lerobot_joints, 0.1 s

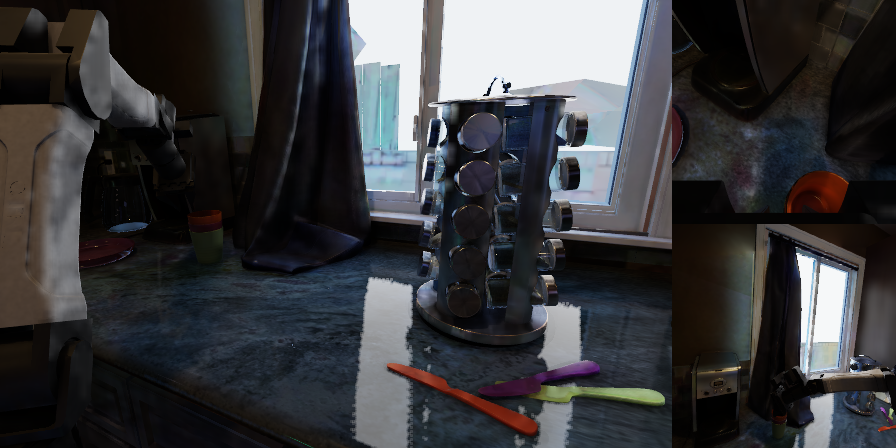R joints 38 117 99 -21 3 -2, 440 334 143, 64 44 -63, 60 -80 5, 29. Camera -81 -337 297, 85 46 -26, 47 -88 -2
{"j1.pos": 38.2, "j2.pos": 116.9, "j3.pos": 98.7, "j4.pos": -20.9, "j5.pos": 2.8, "j6.pos": -1.7, "grip.pos": 39}

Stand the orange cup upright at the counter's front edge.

{"j1.pos": 38.2, "j2.pos": 118.5, "j3.pos": 99.6, "j4.pos": -20.5, "j5.pos": 3.7, "j6.pos": -0.4, "grip.pos": 39}
